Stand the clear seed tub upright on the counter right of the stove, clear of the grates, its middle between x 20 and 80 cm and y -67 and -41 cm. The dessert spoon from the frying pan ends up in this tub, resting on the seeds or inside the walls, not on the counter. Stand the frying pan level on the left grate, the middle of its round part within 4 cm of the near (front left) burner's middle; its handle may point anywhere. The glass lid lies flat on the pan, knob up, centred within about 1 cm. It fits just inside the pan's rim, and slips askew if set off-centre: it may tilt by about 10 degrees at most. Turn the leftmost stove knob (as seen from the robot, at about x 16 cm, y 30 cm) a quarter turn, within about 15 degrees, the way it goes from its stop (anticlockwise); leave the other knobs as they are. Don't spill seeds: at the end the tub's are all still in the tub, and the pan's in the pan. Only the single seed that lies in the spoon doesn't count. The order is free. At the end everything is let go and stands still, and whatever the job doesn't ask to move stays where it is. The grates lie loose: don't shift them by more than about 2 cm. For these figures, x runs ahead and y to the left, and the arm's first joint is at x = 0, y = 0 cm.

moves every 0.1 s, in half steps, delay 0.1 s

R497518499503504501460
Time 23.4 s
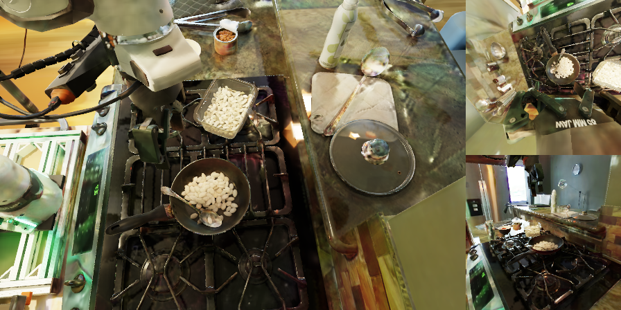C563 R476613309503596474514526596087e353549322

R497538499506508499460
R495574498513516499460
R495604498516524497460
R491634495523532496463
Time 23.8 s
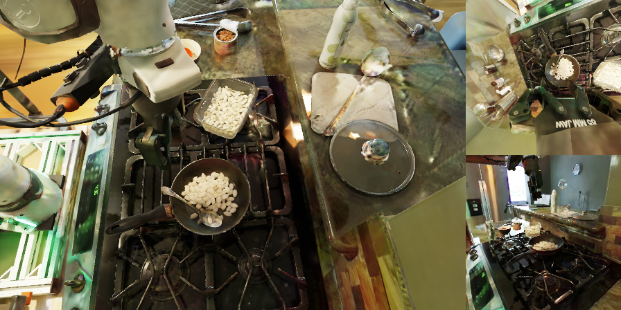C563 R475619309502597476518523596057e354549322

R489652494525536497474
R486660493527538496484
R486660493527540496495
R488640497524536495500
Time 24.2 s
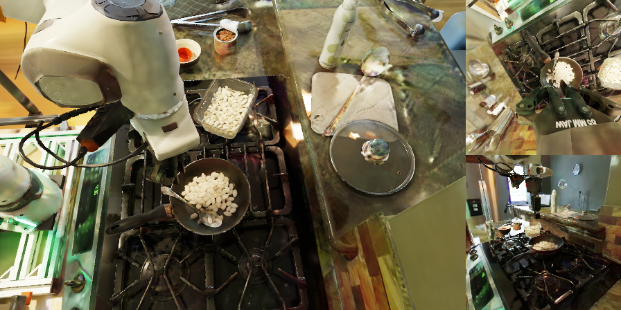C563 R473641308499599487533512594026e357549321

R490622498521532497500
R493586499516524497500
R497560499512520497500
R500530500509514496500
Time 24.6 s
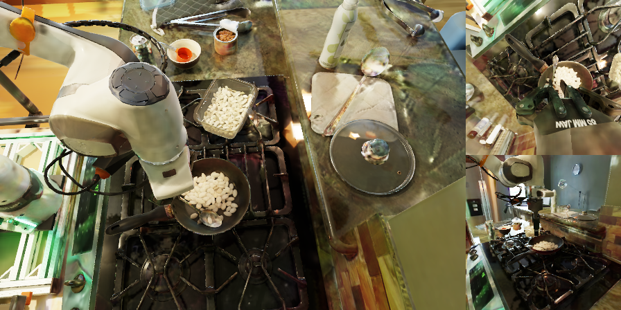C563 R471660308498600497546504589026e362549320

R502512499505510496500
R503502501503506497500
R504498500503504497500
R503498501503504497500
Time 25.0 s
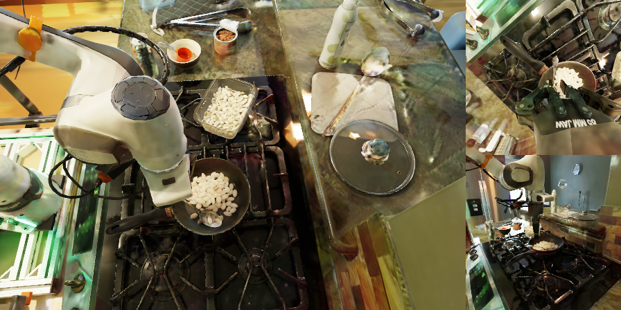C563 R471663308498600499548502587026e363549320

R503498501503504497500
hold
hold
hold
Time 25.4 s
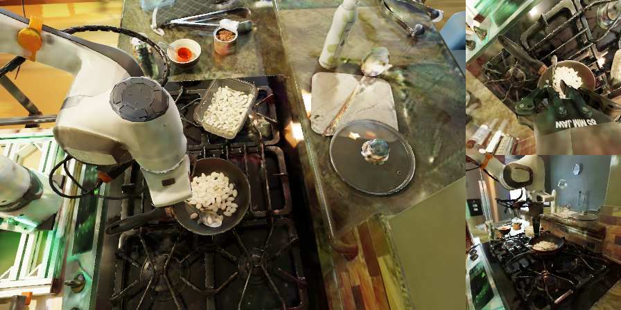C563 R472663308499600500550501587026e363549320

hold
hold
hold
hold
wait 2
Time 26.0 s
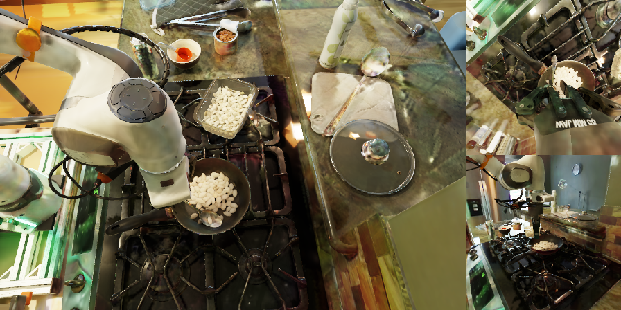C563 R471662308499600500550500587026e363549320

hold
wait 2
R500522500
R501542502
R501566502500496500500
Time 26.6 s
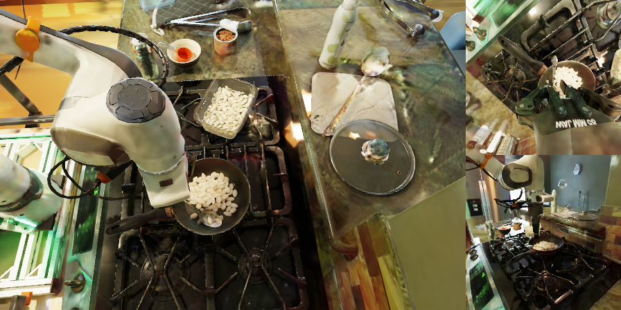C563 R471663308500600500550500587026e363549320

R503582503
R506582504
R508576503499494503500
R511552504499494503500
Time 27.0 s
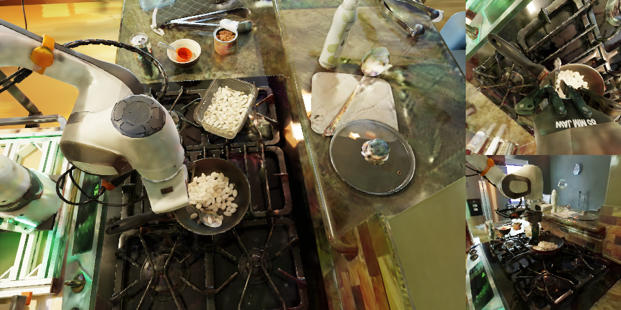C563 R470673308500600500550500587026e366549319

R511532504500494500500
R511514504
R508506503
R506504504500494500500
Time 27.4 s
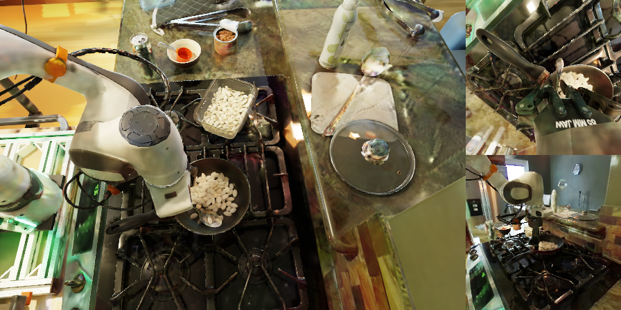C563 R471677308500600500550500587026e370550319

R506504504501494502500
R506504504
R506504504
R506504504
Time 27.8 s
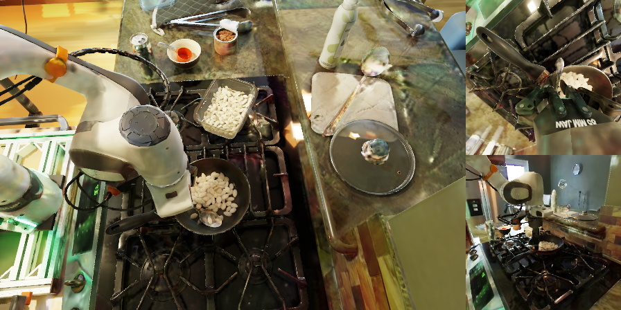C563 R471678308500600500548500588026e370550319

R505502502
R505500502
R504500500
hold
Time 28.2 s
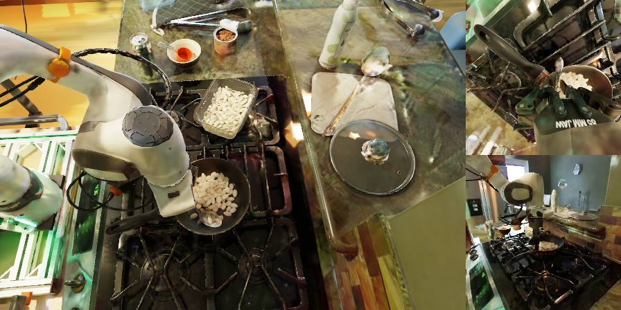C563 R471678308500600500548500588026e371550319

hold
hold
hold
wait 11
R500498500499500498474
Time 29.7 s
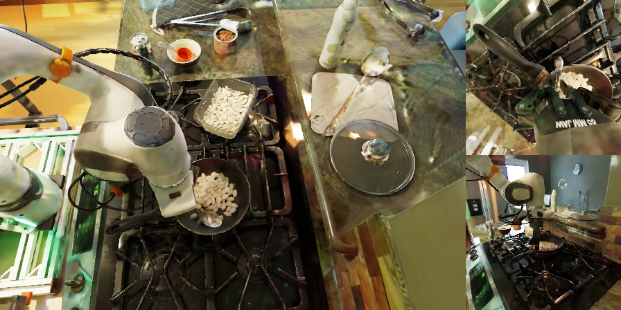C563 R471678308499600500548500588026e372550319

R500498500499500498474
R500498500499500498478
R500498500499500498489
R500498500499500498493
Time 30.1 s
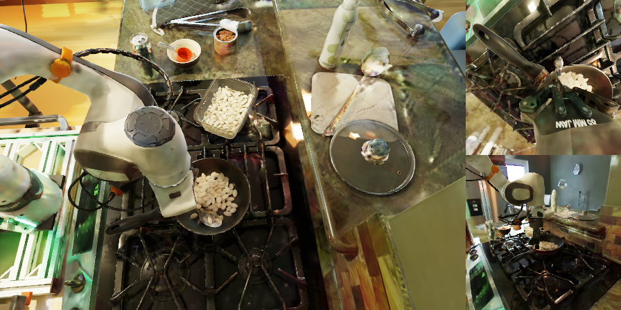C563 R471678308499600500548500588007e371550319

R500498500499500498493
R500498500499500498493
hold
hold
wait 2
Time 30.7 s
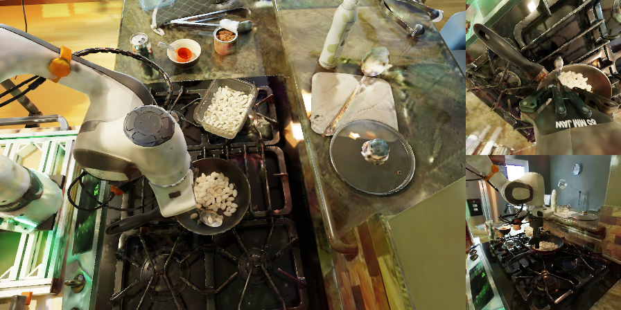C563 R471678308500600500548500588007e371550319

hold
hold
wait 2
R500480500498494501493
R499460498500486500493
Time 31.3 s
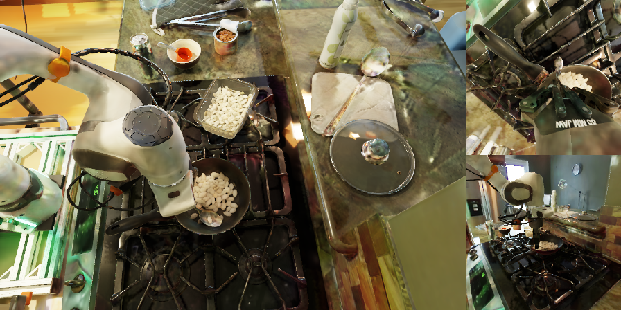C563 R471678308500600500548500588007e370550319

R500422500499472498493
R498392501498462501493
R507374530498448501493
R515368557499436498493
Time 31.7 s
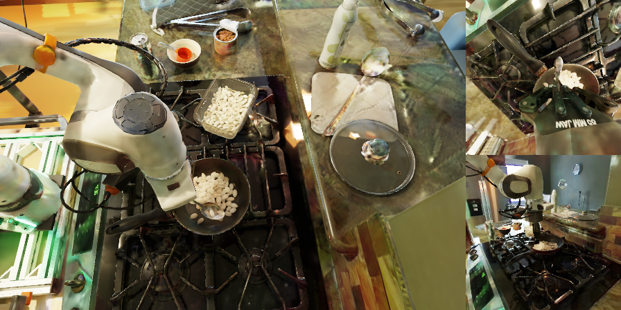C563 R472669309502600500536499593007e365549320

R528404599499432498493
R535444629498432501493
R541482648499436503493
R548502654500438504493
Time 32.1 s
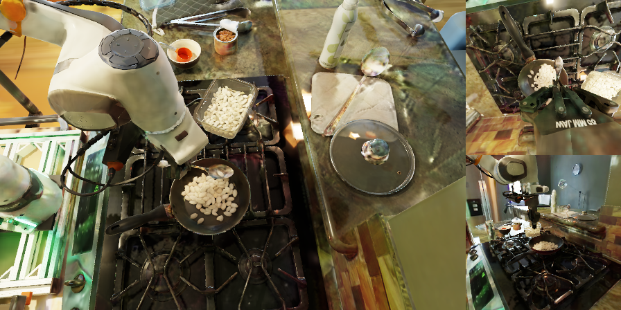C563 R476654324507600500503500600007e359549321

R556510652500440504493
R565514653502440504493
R569514651502442504493
R573514649503442503493
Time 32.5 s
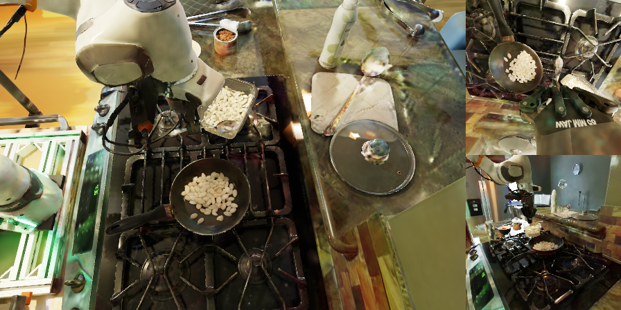C563 R481653348508600500472502596007e365549323

R569514631503450503493
R563512614501456502493
R553512583501468502493
R544510559501476502493
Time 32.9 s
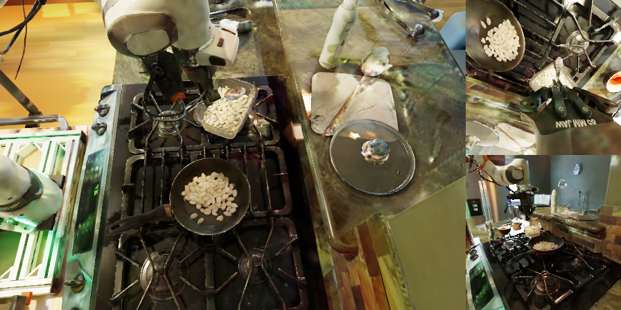C563 R487654368508600503450502586007e374551327

R536510530499484503493
R529508511499490503493
R523506503499494503493
R519506498
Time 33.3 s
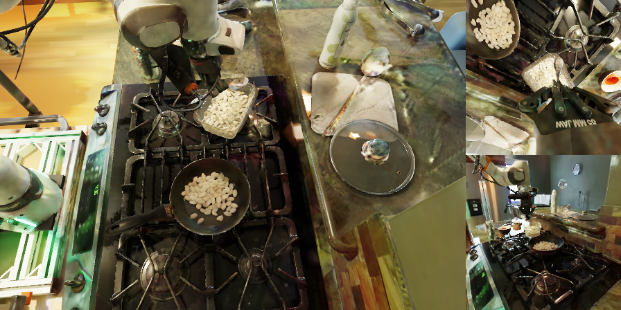C563 R490655373508600504443501582007e379552328

R517506499
R516506497
R514506498
R509506496
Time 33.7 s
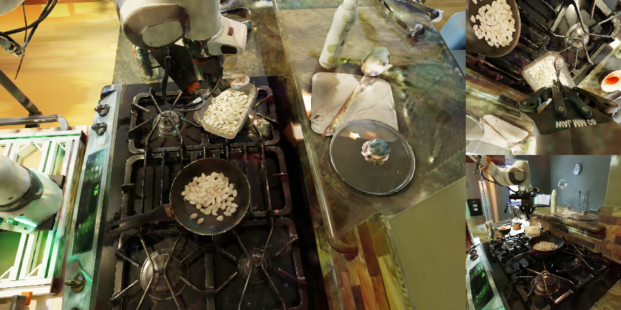C563 R491655374508600504442501582007e380552328

R506504493
R501500493
R498498495
R497496497
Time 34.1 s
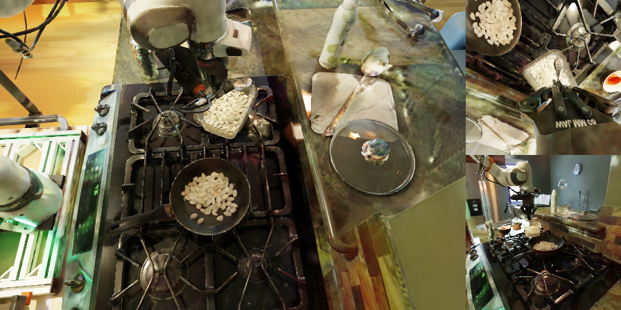C563 R492656373506600504442500582007e382553328

R496496500
R496498500
R496498500
R496498500
R496498500
R496498500
R496498500
R496498500
R496498500
R496500500
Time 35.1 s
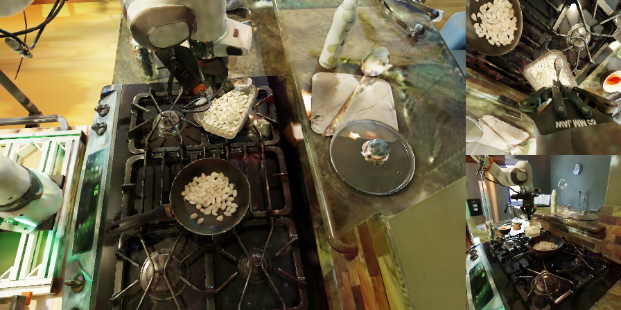C563 R493655373506600504442501581007e382553328

R496500500
R496502500
hold
hold
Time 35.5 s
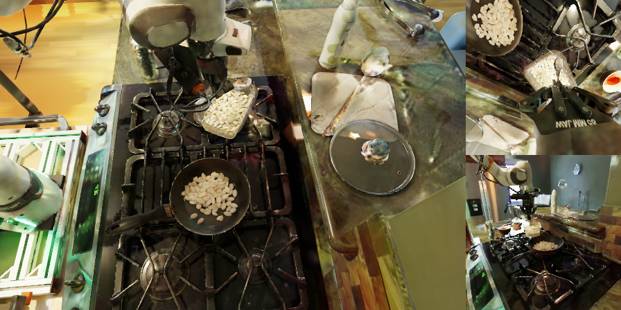C563 R492655373506600504442501581007e382553328

hold
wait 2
R503522501
R503544501
R504562500500502500493
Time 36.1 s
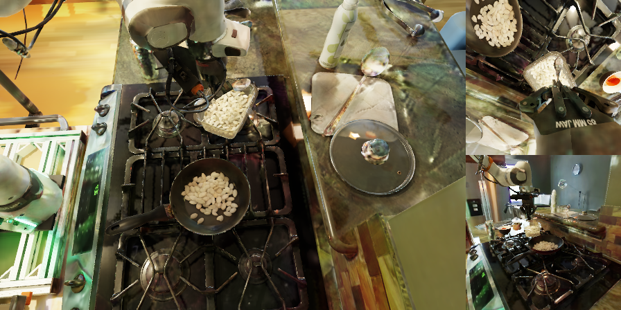C563 R491656373506600503442501581007e382553328

R510574502
R515570504
R518562505
R518542505
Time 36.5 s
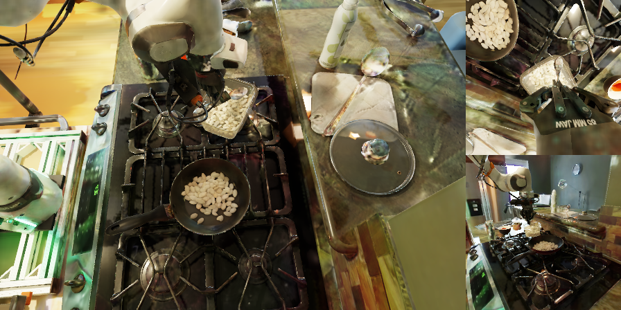C563 R490665372505600503442501581007e384554329

R518524505
R518512505
R517508503
R515508504
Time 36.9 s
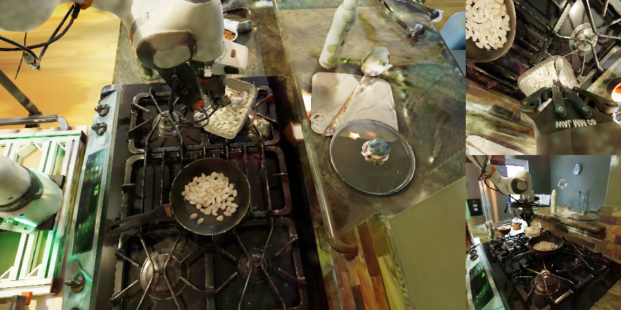C563 R490668372505600503442500581007e386554329

R515508504
R512508503
R510508502
R507506501
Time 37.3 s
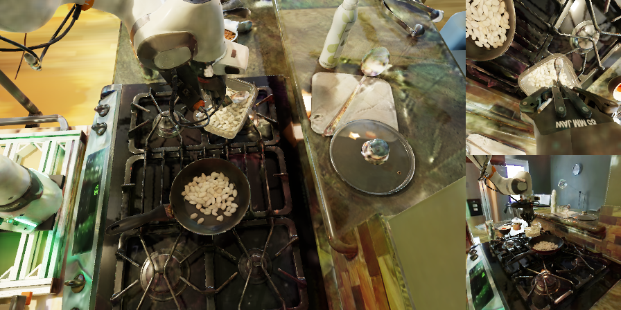C563 R491668373506600503442501582007e386554329

R505502502
R504498500
R504496500
R504496500
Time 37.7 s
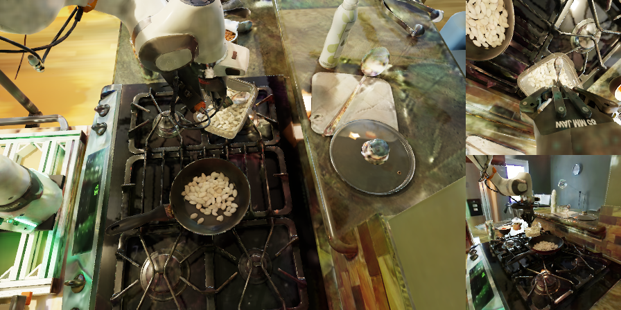C563 R492669373506600503443501582007e387555329

hold
hold
hold
hold
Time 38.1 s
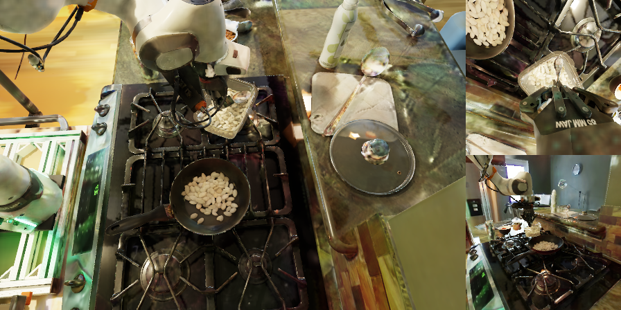C563 R492669373507600504443501582007e387555329

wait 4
R497498499500500500527
R497498499500500500527
R497498499500500500525
R497498499500500500515
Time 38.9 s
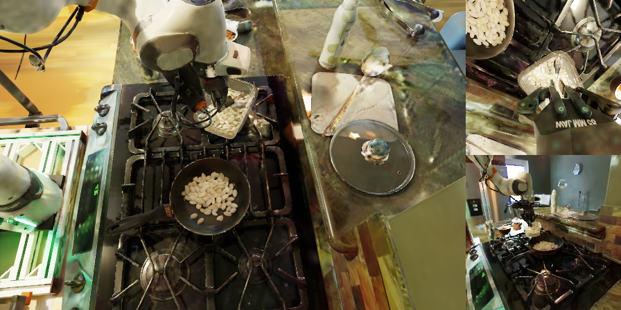C563 R493669373506600504443501582023e387555329

R497500499500500500505
hold
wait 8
R497478497496488500500
R497458497492474497500
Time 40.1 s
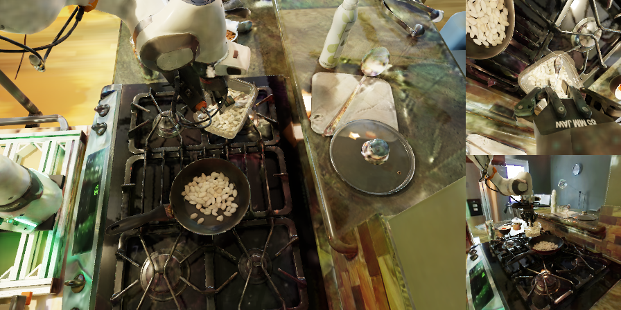C563 R492669373506600503442501582033e387555329

R490434507487452495500
R482418519483438492500
R460434542482430490500
R442458560482426490500
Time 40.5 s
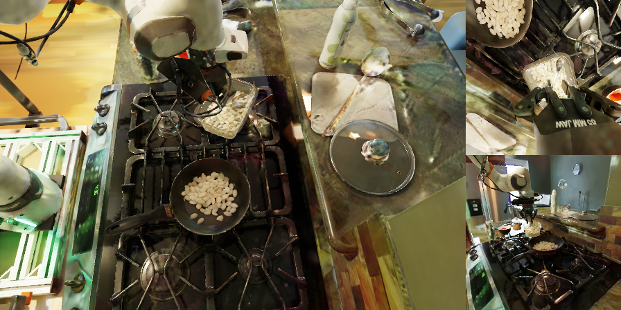C563 R492661373509600498427508568033e383553329

R438482557484436494500
R442498546487448495500
R461504525492468497500
R480502509495480498500
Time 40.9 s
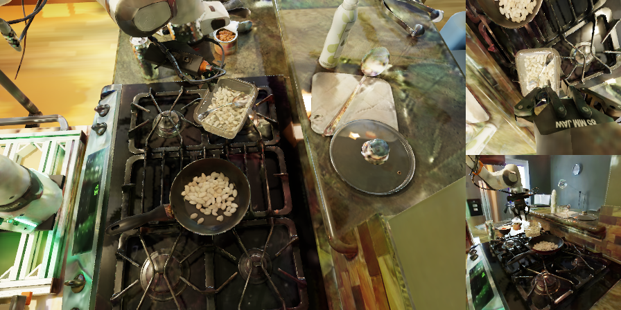C563 R484657381513599494411514543033e377552330

R494500501499488498500
R498500501499492498500
R499500503501494497500
hold
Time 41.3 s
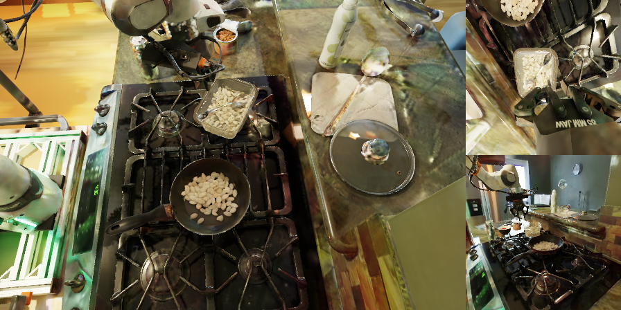C563 R482658382513599493409515538033e376551330

hold
R503518503
R505540502502496499500
R506564499502494499500
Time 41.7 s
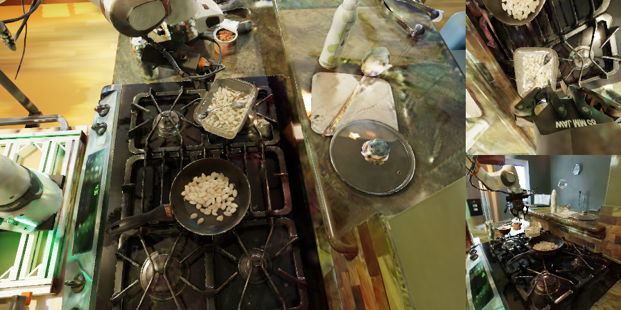C563 R482658382514599493408516536033e376551330

R510580498500494500500
R514582498
R517576499501496502500
R517552503
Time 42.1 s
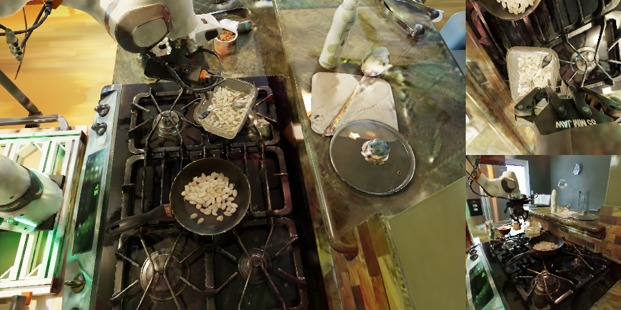C563 R481668381515599493407516533033e378552330

R515530504
R515514504
R514506502
R514506502
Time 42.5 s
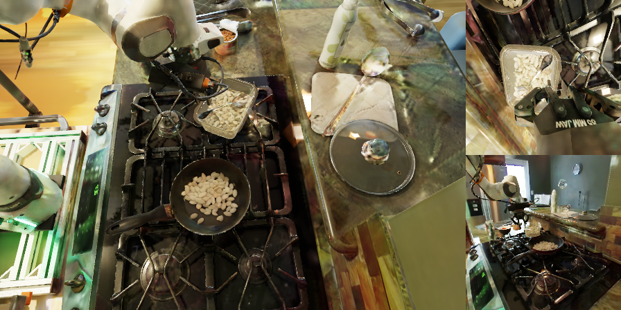C563 R482672381514599494407515532033e382553331

R514506502
R512506503
R510506502
R508504503
R506502504
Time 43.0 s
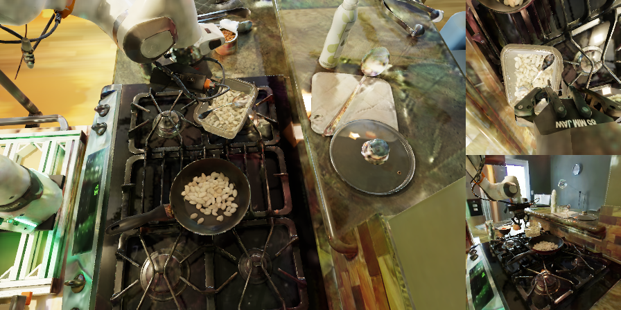C563 R483673381514599494407516532033e382553331

R503500503
hold
hold
hold
